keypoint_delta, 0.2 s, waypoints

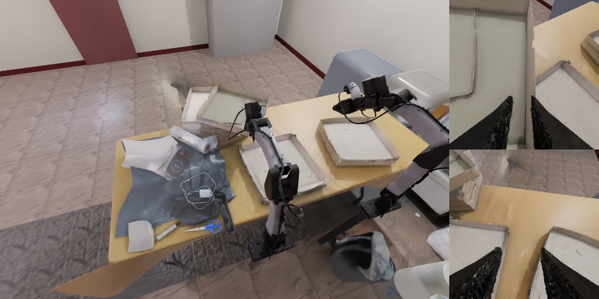R 575 607 760, -31 69 66, 91 0 42, 52. L 167 678 706, 25 64 72, 95 -1 -32, 26. Camera 950, 0 78 62, 100 0 0

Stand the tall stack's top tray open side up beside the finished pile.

R500500500 L502504500496502500505501498
